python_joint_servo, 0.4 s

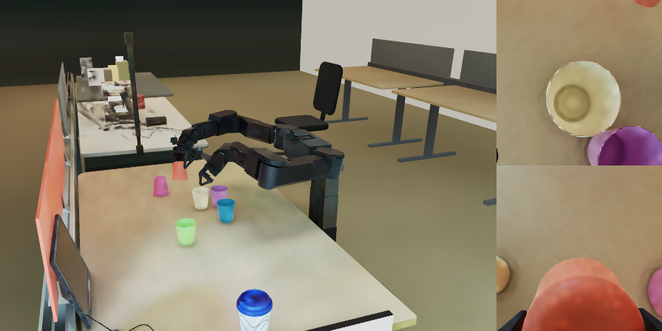R joints -97 57 95 -91 -105 5 49, 645 -232 151, 45 54 -71, 62 -76 -18, 63. L joints 100 -26 -89 106 113 36 -49, 574 -22 163, 32 -52 -79, -67 -72 20, 98. Torso joints 180. Base. Camera 1055 1736 878, -34 -88 -34, -93 36 0
right.servo_j([-1.698, 0.998, 1.650, -1.587, -1.828, 0.093, 0.849])
right.gripper.move(0.063)
left.servo_j([1.744, -0.461, -1.561, 1.846, 1.965, 0.631, -0.847])
left.gripper.move(0.098)
torso.move(0.180)
base.move(0.000, 0.000, 0.000)

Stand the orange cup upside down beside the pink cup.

right.servo_j([-1.727, 0.998, 1.697, -1.575, -1.760, 0.051, 0.934])
right.gripper.move(0.058)
left.servo_j([1.797, -0.348, -1.638, 1.810, 1.965, 0.729, -0.934])
left.gripper.move(0.100)
base.move(0.000, 0.000, -0.002)
